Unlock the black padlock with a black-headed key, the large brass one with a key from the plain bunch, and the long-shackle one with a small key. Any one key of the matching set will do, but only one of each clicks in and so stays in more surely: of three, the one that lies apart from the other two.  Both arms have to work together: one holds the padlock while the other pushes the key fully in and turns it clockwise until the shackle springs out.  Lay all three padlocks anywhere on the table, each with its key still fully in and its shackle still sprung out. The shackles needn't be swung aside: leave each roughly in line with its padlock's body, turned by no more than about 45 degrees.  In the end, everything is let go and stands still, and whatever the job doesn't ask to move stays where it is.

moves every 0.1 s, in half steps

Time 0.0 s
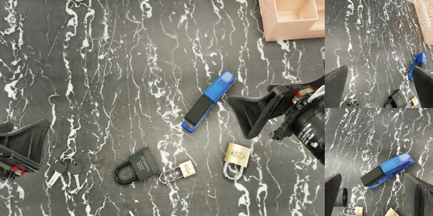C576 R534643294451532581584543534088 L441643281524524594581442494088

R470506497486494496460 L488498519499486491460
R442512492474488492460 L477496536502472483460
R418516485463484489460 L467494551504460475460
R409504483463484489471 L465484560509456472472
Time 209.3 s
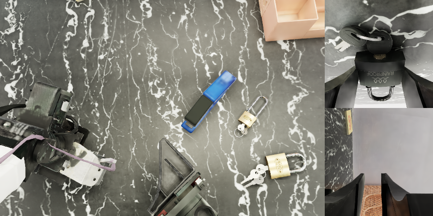C576 R495653272431501572498400500023 L437685280494599512457509410055

L479502491490498483490
L481502495488500484490
L489502493481500476490
L495504491476502470490
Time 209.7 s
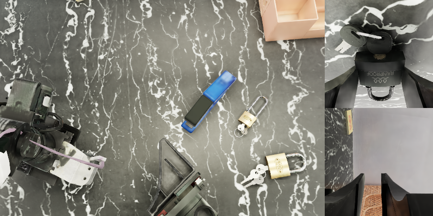C576 R495653272431501572498400500023 L435686278504600505461506408055

L499506491469502463490
L499510487465502460490
L504508484473504469490
L506506483483506480490
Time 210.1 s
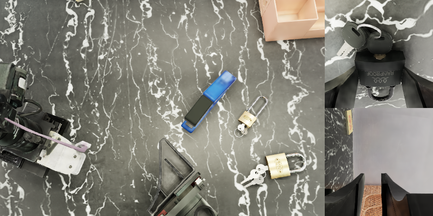C576 R495653272431501572498400500023 L434687278520598492463500407055

L507500484491506489490
L506500490494504494490
L501500495
hold
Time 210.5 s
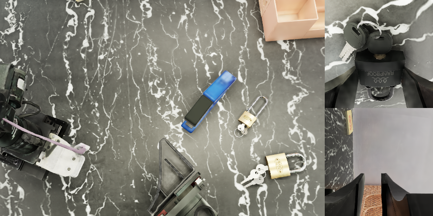C576 R495653272431501572498400500023 L435687277523597490462499408055

hold
hold
hold
hold
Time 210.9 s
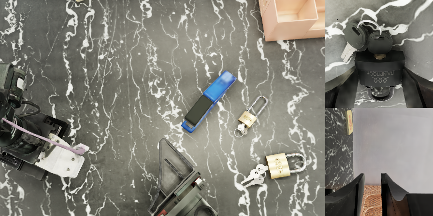C576 R495653272431501572498400500023 L435687276524596489461499408055

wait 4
L500502500
L498504501
L499504498
L498504501
L498504501500500500514
L498504501500500500514
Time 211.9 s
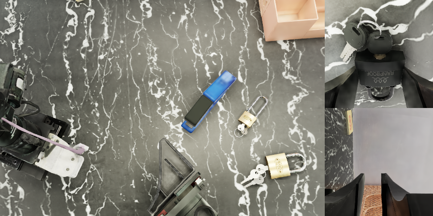C576 R495653272431501572498400500023 L435687277524596489461499408060

L500504500501500502514
L499504498
L501504497
L501504497
